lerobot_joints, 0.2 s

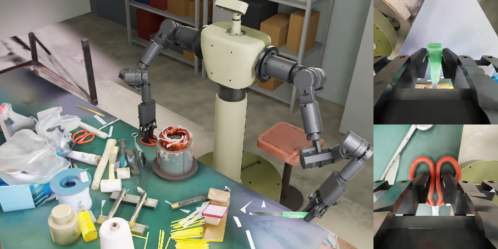R joints -52 77 58 -105 36 127 131, 357 -235 15, 1 0 -100, -100 -6 -1, 19. L joints -108 -60 48 -102 -48 128 -112, 344 633 69, 31 -34 -89, 77 64 3, 21. Camera 1495 1055 1265, -61 -55 -56, -67 74 0
{"right_j1.pos": -52.3, "right_j2.pos": 77.0, "right_j3.pos": 57.9, "right_j4.pos": -104.6, "right_j5.pos": 36.1, "right_j6.pos": 126.7, "right_j7.pos": 131.2, "right_grip.pos": 24, "left_j1.pos": -108.0, "left_j2.pos": -60.0, "left_j3.pos": 48.0, "left_j4.pos": -101.8, "left_j5.pos": -48.2, "left_j6.pos": 128.0, "left_j7.pos": -112.5, "left_grip.pos": 27}

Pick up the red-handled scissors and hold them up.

{"right_j1.pos": -51.5, "right_j2.pos": 76.5, "right_j3.pos": 56.8, "right_j4.pos": -104.3, "right_j5.pos": 37.4, "right_j6.pos": 126.0, "right_j7.pos": 132.3, "right_grip.pos": 0, "left_j1.pos": -106.8, "left_j2.pos": -60.1, "left_j3.pos": 48.6, "left_j4.pos": -100.4, "left_j5.pos": -47.6, "left_j6.pos": 126.6, "left_j7.pos": -111.1, "left_grip.pos": 0}
